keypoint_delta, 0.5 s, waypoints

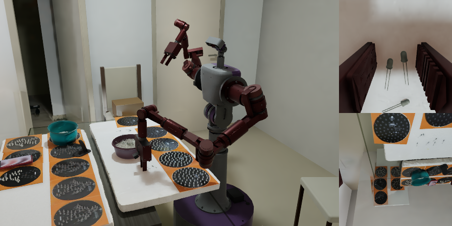R -36 418 2200, -53 81 -25, 35 -6 -93, 92. L -136 820 1421, 0 100 0, -34 0 94, 32. Camera 832, 0 34 94, 100 0 0

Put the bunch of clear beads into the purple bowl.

R500500500 L499501501511499472489500531
